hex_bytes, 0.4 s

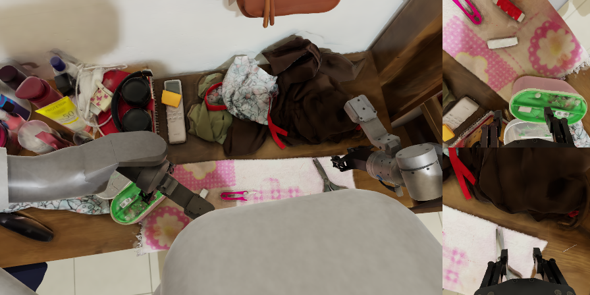R 288 807 182, -16 93 32, 90 0 43, 36. L -134 772 110, -3 100 1, -55 -1 -84, 61. Camera 896, 0 97 24, 100 0 0

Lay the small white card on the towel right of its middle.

8008008008008008008006AC8C18D7784521991267
